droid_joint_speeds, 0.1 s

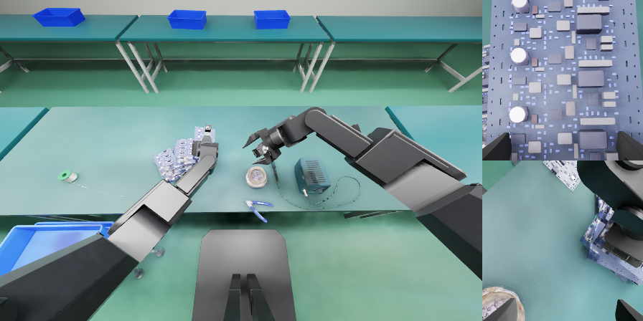R joints -45 28 56 -93 5 67 3, 492 -11 274, -4 69 -72, 72 52 46, 63. L joints 21 -11 -38 69 5 37 -51, 623 201 130, 63 31 -72, 10 -94 -32, 66. Torso joints 0. Base. Camera 220 26 702, 50 -1 -87, 0 -100 1

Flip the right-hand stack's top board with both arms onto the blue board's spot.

[0.00, 0.00, 0.00, 0.00, 0.00, 0.00, 0.00, 0.36, -0.07, -0.07, -0.42, 0.15, -0.66, 0.18, -0.25, 0.74, 0.000, 0.000, 0.000, 0.00]
